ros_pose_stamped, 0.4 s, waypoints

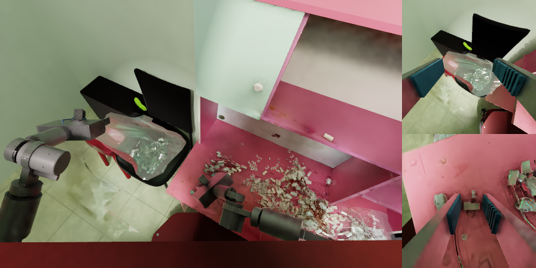R 319 -8 17, 38 33 -86, 66 -76 0, 31. L 468 373 291, 74 0 -67, 1 -100 1, 74. Base. Camera 60 -1 846, 54 -1 -84, -1 -100 0
right_pose: {position: {x: 0.3189, y: -0.0085, z: 0.0170}, orientation: {x: -0.905, y: -0.338, z: -0.243, w: 0.092}}
right_gripper: {position: 0.0315}
left_pose: {position: {x: 0.4678, y: 0.3727, z: 0.2911}, orientation: {x: 0.914, y: 0.007, z: 0.407, w: 0.002}}
left_gripper: {position: 0.0740}
base: {forward: 0.0000, left: 0.0000, turn_left: 0.000}

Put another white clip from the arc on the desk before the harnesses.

right_pose: {position: {x: 0.3202, y: -0.0096, z: 0.0355}, orientation: {x: -0.904, y: -0.339, z: -0.244, w: 0.094}}
right_gripper: {position: 0.0292}
left_pose: {position: {x: 0.4678, y: 0.3728, z: 0.2909}, orientation: {x: 0.913, y: 0.007, z: 0.407, w: 0.002}}
